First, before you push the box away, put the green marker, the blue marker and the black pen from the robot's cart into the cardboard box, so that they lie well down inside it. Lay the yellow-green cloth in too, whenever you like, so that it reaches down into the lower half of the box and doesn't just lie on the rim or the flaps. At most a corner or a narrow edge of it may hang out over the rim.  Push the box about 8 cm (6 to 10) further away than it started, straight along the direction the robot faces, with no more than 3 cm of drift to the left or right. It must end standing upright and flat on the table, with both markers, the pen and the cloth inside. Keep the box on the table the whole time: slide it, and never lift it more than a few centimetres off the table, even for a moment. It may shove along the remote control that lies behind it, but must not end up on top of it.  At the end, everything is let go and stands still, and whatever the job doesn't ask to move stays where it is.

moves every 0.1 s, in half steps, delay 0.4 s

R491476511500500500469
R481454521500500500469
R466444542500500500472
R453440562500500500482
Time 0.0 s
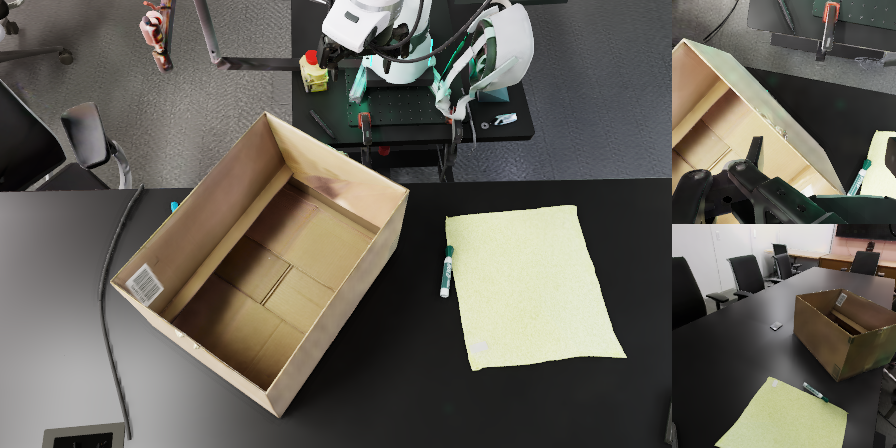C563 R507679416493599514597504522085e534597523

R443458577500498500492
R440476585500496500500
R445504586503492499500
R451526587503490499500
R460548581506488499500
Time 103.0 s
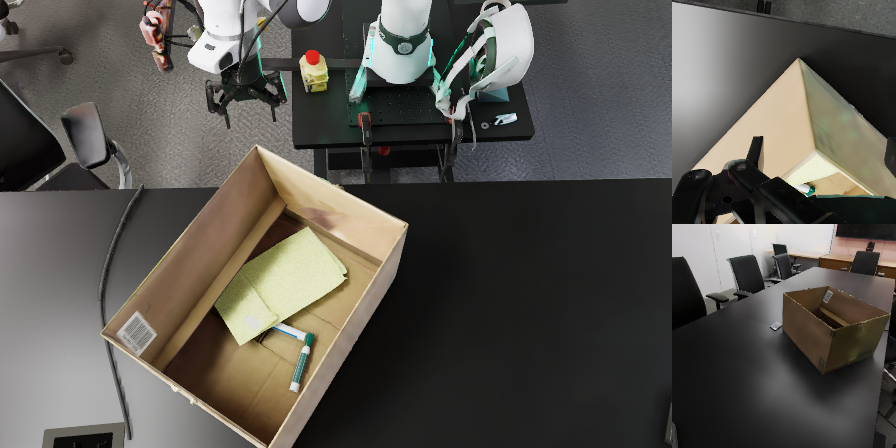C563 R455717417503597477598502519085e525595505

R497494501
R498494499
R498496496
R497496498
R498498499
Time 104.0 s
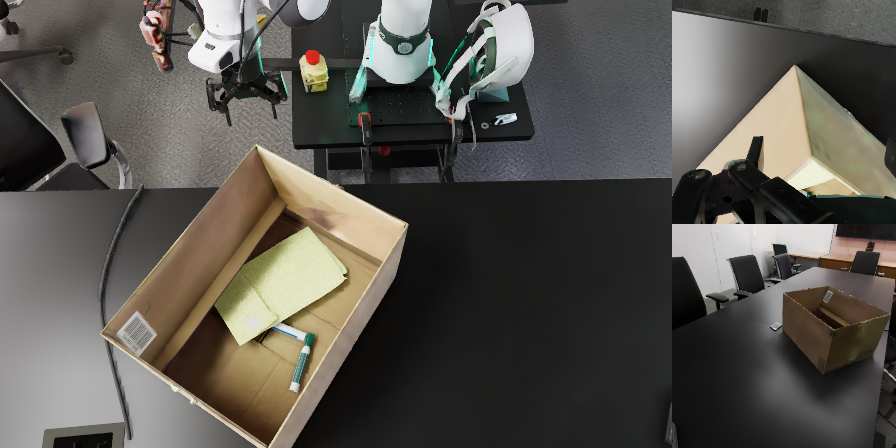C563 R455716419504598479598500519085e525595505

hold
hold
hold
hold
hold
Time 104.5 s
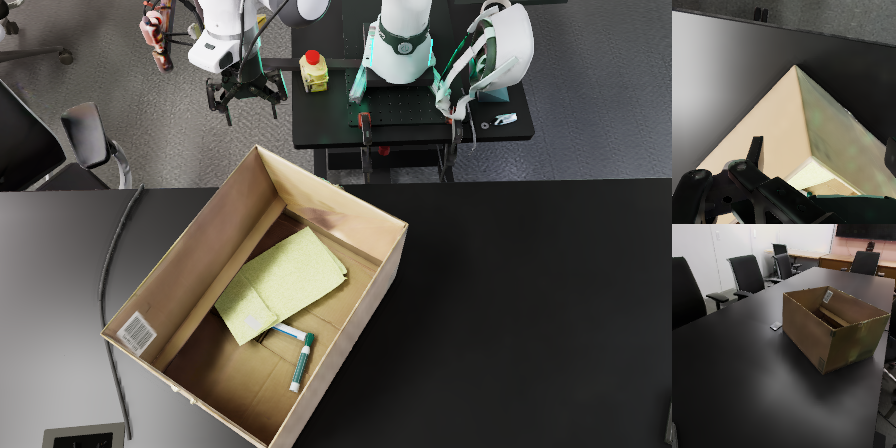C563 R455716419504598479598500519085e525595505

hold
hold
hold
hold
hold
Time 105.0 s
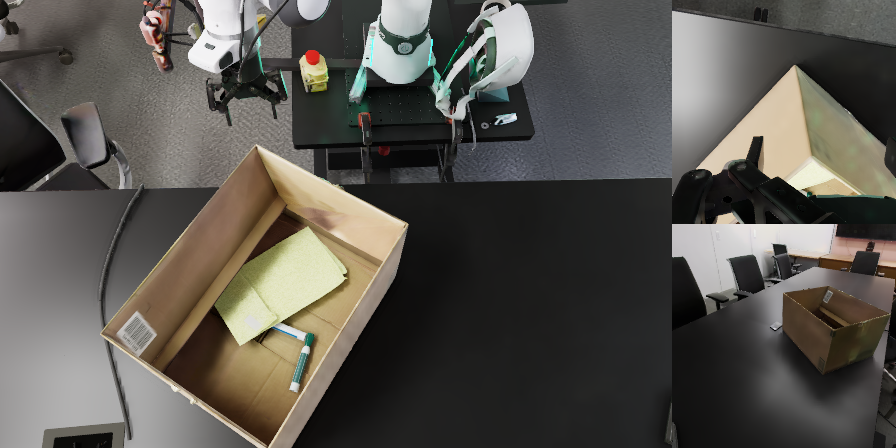C563 R455716419504598479598500519085e525595505

done
